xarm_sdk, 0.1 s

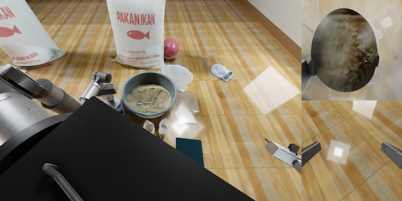R 655 -390 267, 73 2 -68, -1 -100 -4, 92. L 448 655 114, 15 14 -98, 70 -72 0, 56. Base. Head 34 54. Camera 133 33 954, 47 33 -82, 56 -83 -1
right.set_servo_cartesian([654.7, -390.2, 267.4, -176.9, -46.9, -2.7])
right.set_gripper_position(850)
left.set_servo_cartesian([447.6, 655.1, 113.8, 179.9, -11.7, 44.3])
left.set_gripper_position(514)
base.move(0.0, 0.0, 0.0)
head.move(34.4, 54.3)

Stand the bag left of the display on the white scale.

right.set_servo_cartesian([654.8, -390.2, 267.7, -176.8, -46.9, -2.8])
left.set_servo_cartesian([446.4, 654.4, 101.8, 180.0, -11.6, 44.3])
left.set_gripper_position(140)
